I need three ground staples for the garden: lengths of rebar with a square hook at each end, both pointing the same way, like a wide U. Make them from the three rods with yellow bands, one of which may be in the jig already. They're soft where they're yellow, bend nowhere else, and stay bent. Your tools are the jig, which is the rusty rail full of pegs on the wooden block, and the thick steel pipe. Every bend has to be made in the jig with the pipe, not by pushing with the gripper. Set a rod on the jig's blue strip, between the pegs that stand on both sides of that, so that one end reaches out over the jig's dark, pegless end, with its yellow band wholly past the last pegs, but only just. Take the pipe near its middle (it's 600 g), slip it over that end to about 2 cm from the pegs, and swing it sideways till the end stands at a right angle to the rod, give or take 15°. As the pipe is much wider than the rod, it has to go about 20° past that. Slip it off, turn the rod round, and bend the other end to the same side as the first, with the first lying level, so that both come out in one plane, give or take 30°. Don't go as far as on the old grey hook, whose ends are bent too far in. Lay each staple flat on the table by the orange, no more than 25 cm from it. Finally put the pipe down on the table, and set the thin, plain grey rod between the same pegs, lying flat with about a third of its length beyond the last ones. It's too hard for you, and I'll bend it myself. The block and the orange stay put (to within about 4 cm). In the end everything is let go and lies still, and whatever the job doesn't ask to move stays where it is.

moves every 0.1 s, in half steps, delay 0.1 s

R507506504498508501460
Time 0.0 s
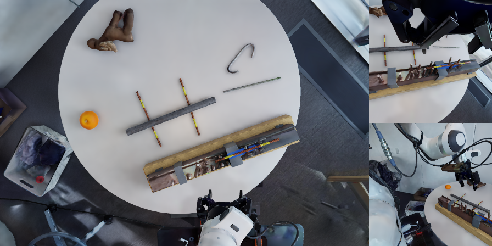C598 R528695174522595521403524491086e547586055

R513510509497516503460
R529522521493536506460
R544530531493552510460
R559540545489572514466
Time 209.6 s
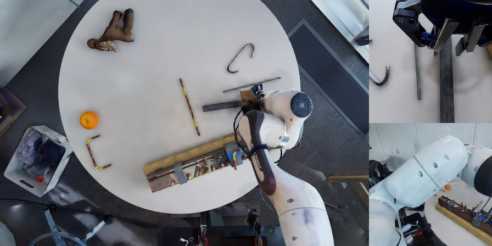C598 R562769237482598498486500599044e564639136

R509362445502492491500
R511346417500486487500
R517342393498482486500
R520344377497482484500
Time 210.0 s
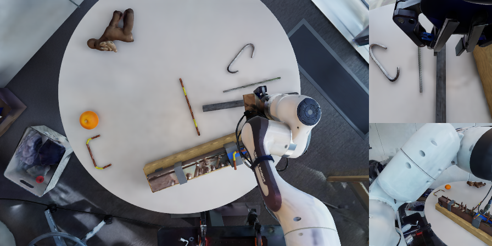C598 R562752233485599499482498598044e563626130

R526350367499482482500
R528356362501482481500
R526366363501482483500
R525374365501484483500
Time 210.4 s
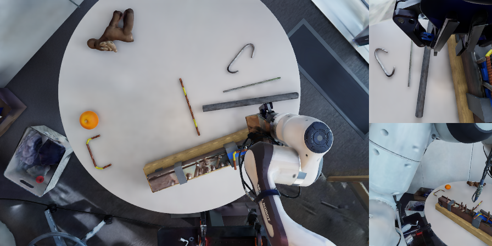C598 R564729216492600499473499596044e561606113

R523390381502486485500
R523404395502486487500
R519426417501490489500
R519444436501492489500
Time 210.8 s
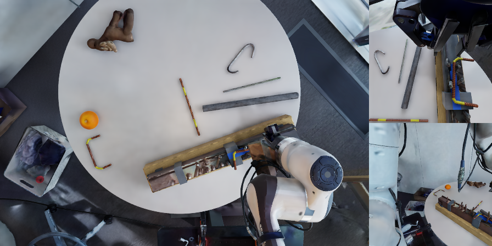C598 R566717204496600500467499595044e559596100

R517464458500494492500
R515478473500496494500
R514484483
R514488490
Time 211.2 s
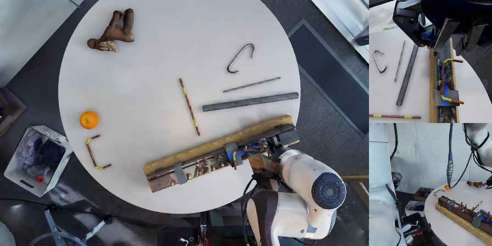C598 R566715200498600500466500594044e558593095

R515486494
R515486495
R511486495
R505490496
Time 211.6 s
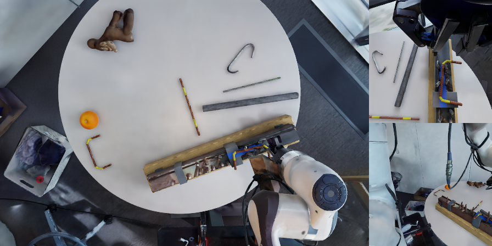C598 R568713200499600500466500594044e558593094

R499494496
R498498499
hold
hold
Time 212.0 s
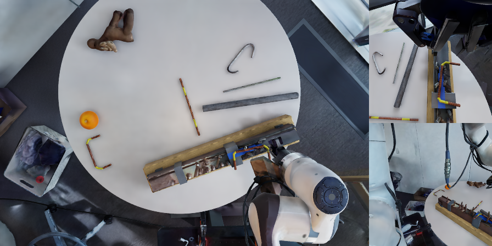C598 R568713199500600500465500594044e558592093

hold
hold
R482510497500504500477
R466516491500506500477
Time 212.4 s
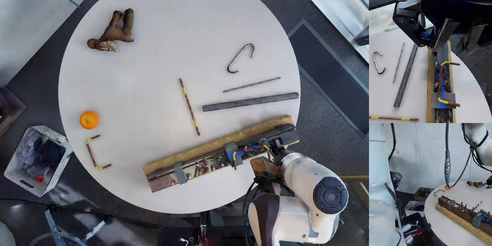C598 R567713199500600499465500594036e557592093

R442526486500510500481
R422532483502514499491
R418532484504516499500
R416536485504518499500
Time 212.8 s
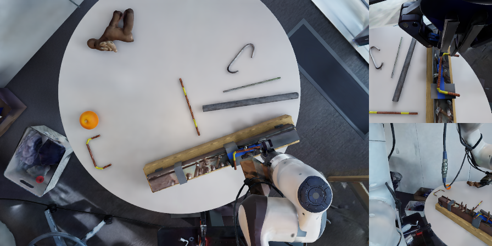C598 R558717196500600498468502595021e556592093

R418536482504518499500
R423536485506518500500
R443548492506516500500
R462560499506512500500
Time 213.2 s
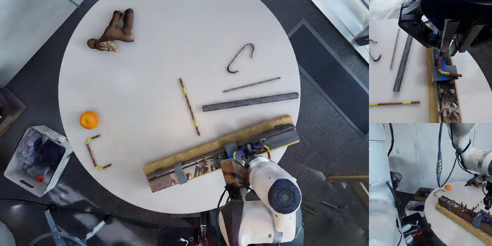C598 R546723191500600498475502597021e553593094

R483568507504510501500
R493570512504508501500
R497558518504506501500
R499550519504506501500
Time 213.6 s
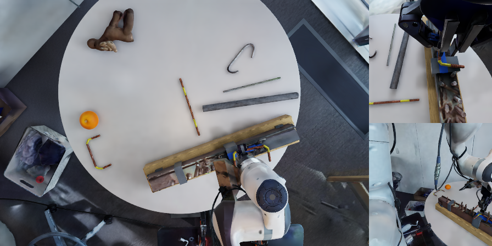C598 R545731191500600498476502597021e553594097

R499542519504506501500
R501538518504506501500
R501532518504506501500
R501530516504506501500
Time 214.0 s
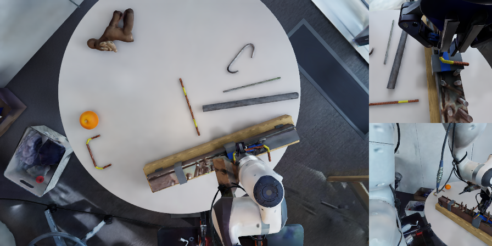C598 R545735191500600498476502597021e553596100

R501528516504506501500
R503528516504506501500
R503530518504506501500
R503526516504506501500
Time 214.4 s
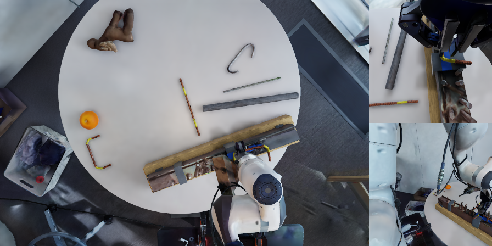C598 R545738191500600498476502597021e553597102

R501520516504506501500
R501516516504506501500
R501512516504506501500
R501510516504506501500
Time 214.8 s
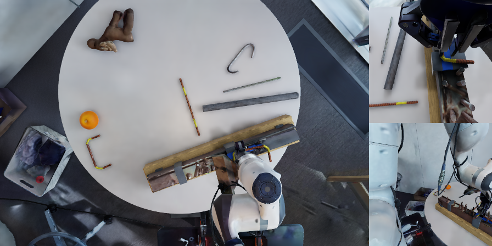C598 R545739191500600498476502597021e553597103

R501510516504506501500
R500510515
R501508510
R500504508
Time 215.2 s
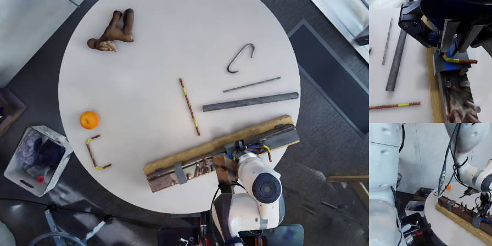C598 R545740192500600500478500598021e553598104

R498500507
R495498506
R495496504
hold
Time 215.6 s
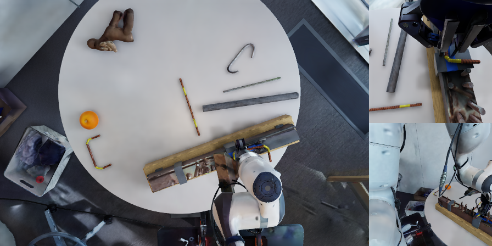C598 R545740193499600500479499598021e553598104

hold
hold
hold
R501500498498500499479
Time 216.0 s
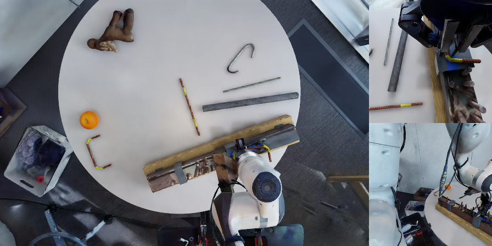C598 R545740193499600501479499598021e553598104

R501500498498500499479
R501500498498500499483
R500500500500500500492
R500500500500500500492
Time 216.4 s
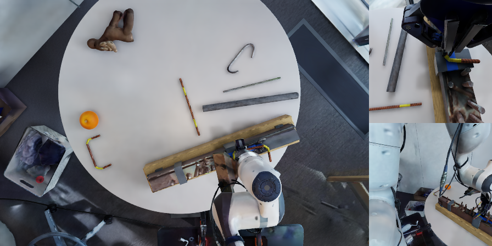C598 R545741193500600500479500598008e553598104

R500500500500500500493
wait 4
R501498496500492500493
R502496493500486500493
R503496489500480500493
R504494486500476500493
R506482484500476500492
R505472482500480500492
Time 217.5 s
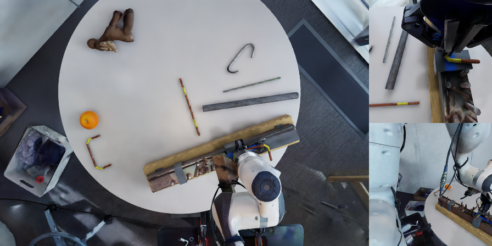C598 R545741192500600499472501596008e554598104

R502442487501486502492
R501414489501490502492
R485398490501486502492
R466392491501484502492
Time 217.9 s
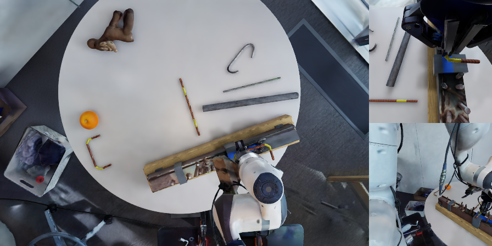C598 R546733193501600499467501594008e553596100

R437418485501476502492
R417446479501472504492
R405470476501468504492
R422484477499472504492
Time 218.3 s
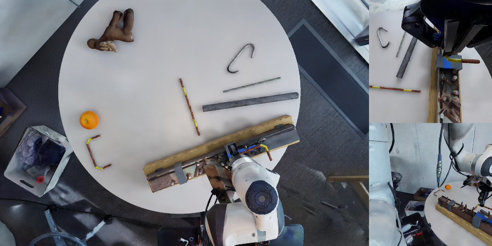C598 R535724192501600500457500590008e552593094

R424488476499472502492
R423486479499470502492
R413484480499468502492
R428486483501472502492
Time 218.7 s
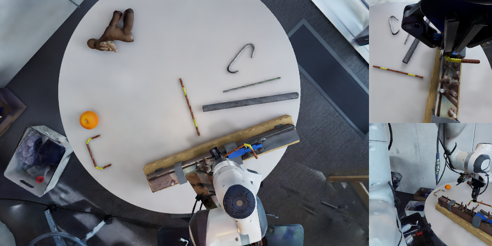C598 R521723190500600500445500583008e549593094

R427488484501472502492
R423492485500470500492
R414492486500466500492
R428494488500470500492
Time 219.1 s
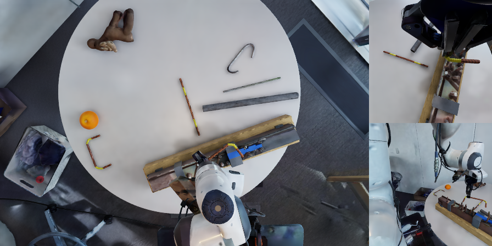C598 R509721188500600500435500576008e546593094

R426498490498470501492
R422500492498468501492
R412502492498466501492
R427502492498472501492
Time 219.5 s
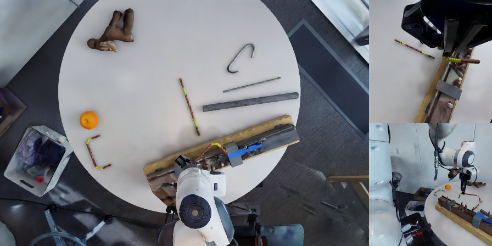C598 R499721187500600500426500568008e544594095

R423502493498470501492
R421502492498468501492
R410502493498466501492
R425502493498472501492
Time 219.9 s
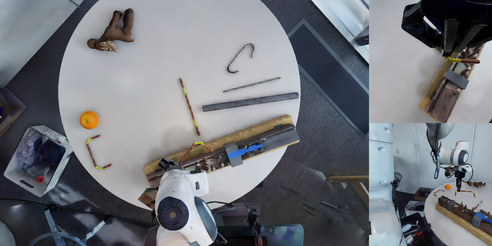C598 R487721185500600500418500558008e542595097

R421502494500470500492
R419502493500468500492
R408502492498466501492
R425502493498470501492
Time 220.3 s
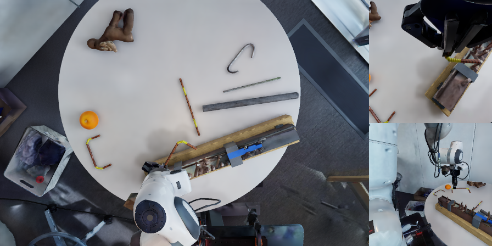C598 R474721183500600500411500546008e538598100

R421506494498470501492
R419508495498468501492
R408510492498464499492
R421508494498470499492
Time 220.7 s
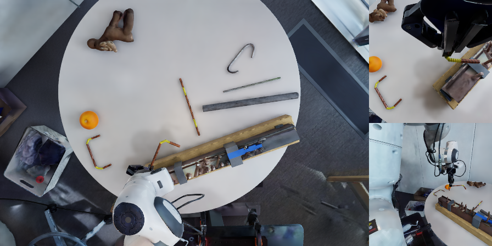C598 R462721182500600500406500534008e534601104

R421520494498468501492
R419532495498464501492
R414544492498460501492
R429538494498468501492
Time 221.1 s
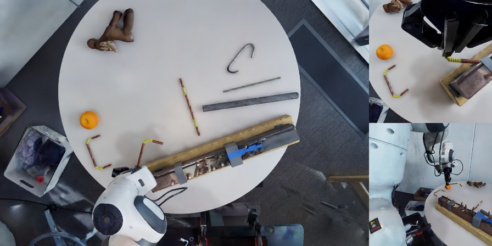C598 R451725181500600500402500520008e530605108

R434550494498468501492
R439560497498466501492
R436572496498464501492
R444560495498470501492
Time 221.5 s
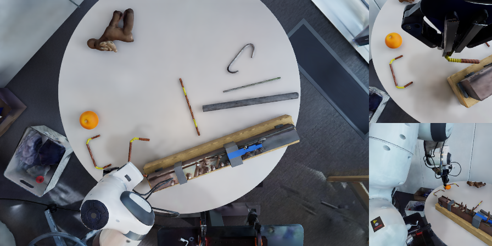C598 R445732180501600500400501508008e526611112

R441566497501468502492
R439570499501466504492
R435580498501464504492
R444568500501470504492
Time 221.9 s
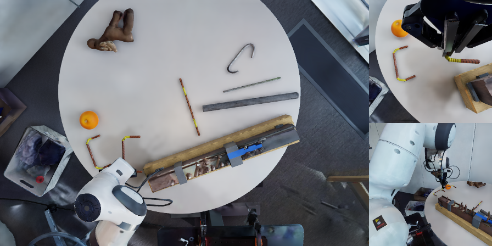C598 R438743179502600499400502493008e521619118

R444572500501470504492
R442574500501468504492
R436582502503464503492
R446566501503470503492
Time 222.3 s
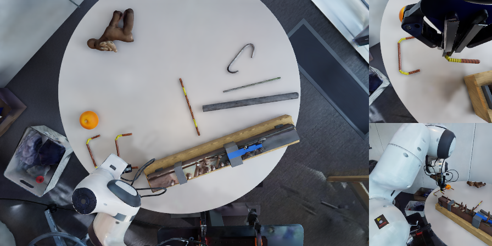C598 R432753178502600498402501481008e517628121

R452568501503474503492
R459564504503478503492
R464562506503480503492
R470548505503482503492
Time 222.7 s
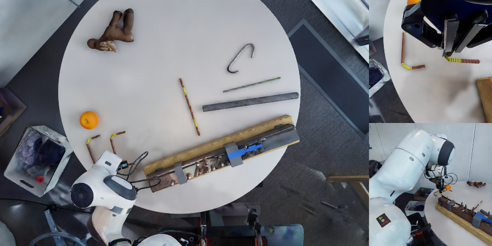C598 R428761178502600498403501475008e513634123

R474544505503486503492
R478538504503488503492
R482534503505490503492
R484532503505490503492
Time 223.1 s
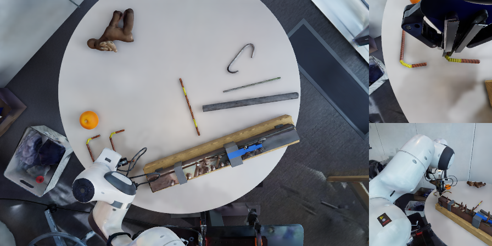C598 R427767178502600497404501473008e512639124

R484528501505490503492
R485524500505492503492
R485524500505492503492
R485524500503492503492
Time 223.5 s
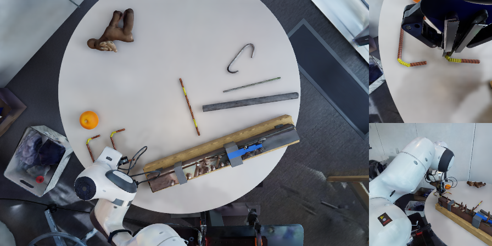C598 R427771178502600498404501472008e511642125

R485520500503492503492
R485516500505492503492
R485510500505492503492
R485506498505490503492
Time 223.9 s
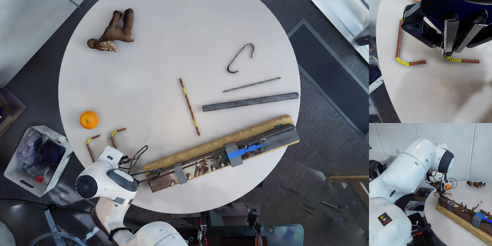C598 R427772179501600498404501472008e510643125

R485504498505492503492
R487504498505492503492
R491504496502492501492
R495504497
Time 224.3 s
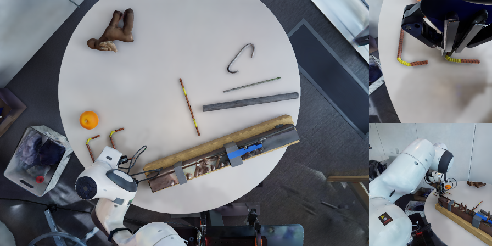C598 R425773178501600500405501469008e509643125

hold
hold
hold
hold
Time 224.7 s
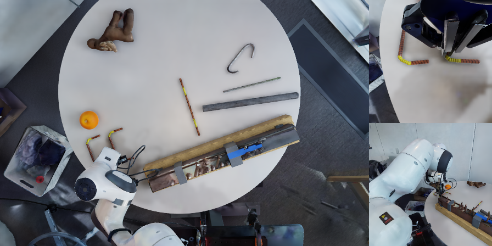C598 R425773179501600500405501468008e509643124

hold
hold
R499500498498502501518
R499500498498502501518
R499500498498502501518
